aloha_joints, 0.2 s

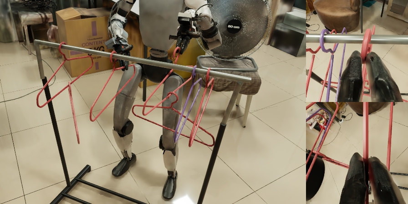R joints -5 -23 26 -16 70 29 -19, 301 -27 829, 71 54 -45, 24 -79 -57, 6. L joints -13 39 14 -46 -100 70 74, 301 195 952, 90 11 -43, 10 -99 -3, 6. Camera 1146 467 1317, -77 -33 -55, -42 91 5
[-0.220, 0.675, 0.253, -0.799, -1.739, 1.227, 1.288, 0.08, -0.090, -0.406, 0.447, -0.275, 1.228, 0.509, -0.327, 0.07]

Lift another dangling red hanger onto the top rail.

[-0.225, 0.678, 0.238, -0.795, -1.729, 1.216, 1.311, 0.00, -0.090, -0.406, 0.447, -0.275, 1.228, 0.509, -0.327, 0.00]
